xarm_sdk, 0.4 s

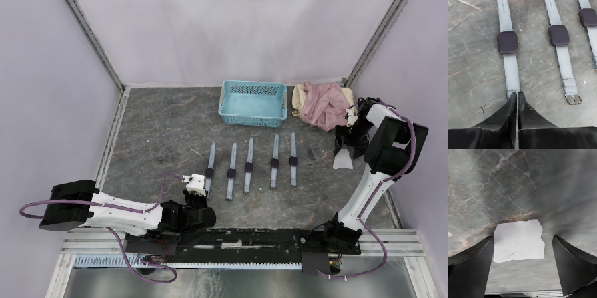R 364 -438 13, 1 -1 -100, -16 -99 0, 71. L 149 137 52, 89 -19 -41, -16 -98 11, 3. Camera -128 25 869, 50 6 -87, 6 -100 -3
right.set_servo_cartesian([363.5, -438.0, 12.8, 179.8, -0.8, -9.1])
right.set_gripper_position(704)
left.set_servo_cartesian([148.7, 137.3, 51.6, 165.7, -64.7, 3.6])
left.set_gripper_position(32)

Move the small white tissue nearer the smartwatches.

right.set_servo_cartesian([358.2, -434.5, 4.7, 180.2, 0.4, -9.7])
right.set_gripper_position(597)
left.set_servo_cartesian([148.7, 137.5, 51.4, 165.8, -64.7, 3.5])
left.set_gripper_position(22)
